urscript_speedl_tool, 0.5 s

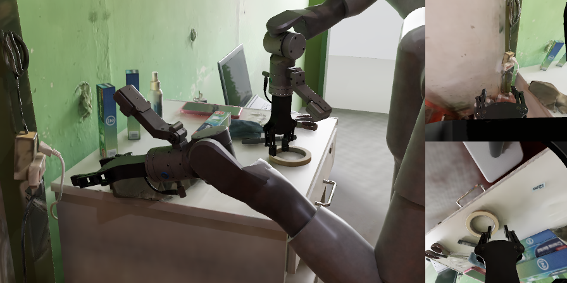R 161 531 1260, 0 100 0, -75 0 -66, 37. L -209 426 904, -85 30 44, 46 0 89, 72. Camera 572, 0 38 93, 100 0 0

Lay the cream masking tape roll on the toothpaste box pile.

speedl(in_tool([-0.001, 0.000, 0.014, 0.00, 0.00, 0.00]), a=5) # right
rq_move(127) # right
speedl(in_tool([0.000, 0.000, 0.000, 0.00, 0.00, 0.00]), a=5) # left
rq_move(0) # left
